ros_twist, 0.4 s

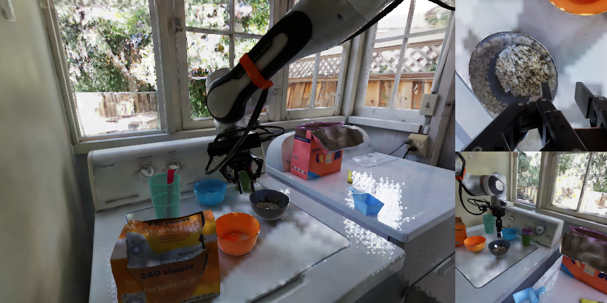R 570 143 95, -13 -21 -97, 50 83 -25, 33. Camera 31 431 396, 88 -37 -29, -39 -92 -1

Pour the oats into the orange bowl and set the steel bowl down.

twist: {linear: {x: -0.010, y: -0.014, z: -0.061}, angular: {x: 0.00, y: 0.00, z: 0.00}}
gripper: {position: 0.033}
